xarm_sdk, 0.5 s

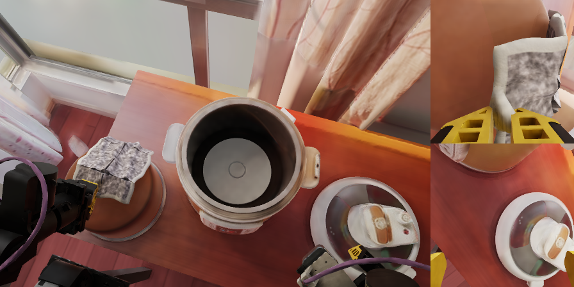R 196 -210 242, 49 19 -85, 80 -48 35, 92. L 197 281 191, 52 -2 -85, 85 2 52, 9. Camera 155 -6 833, 33 11 -94, 31 -95 0
right.set_servo_cartesian([196.0, -210.3, 241.9, 157.5, -22.4, 68.3])
right.set_gripper_position(837)
left.set_servo_cartesian([197.3, 281.1, 191.5, 148.7, 1.4, 90.2])
left.set_gripper_position(79)

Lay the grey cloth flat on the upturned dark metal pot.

right.set_servo_cartesian([213.9, -234.5, 288.5, 158.5, -28.2, 59.1])
right.set_gripper_position(845)
left.set_servo_cartesian([158.2, 284.3, 172.2, 149.0, 0.0, 90.7])
left.set_gripper_position(0)
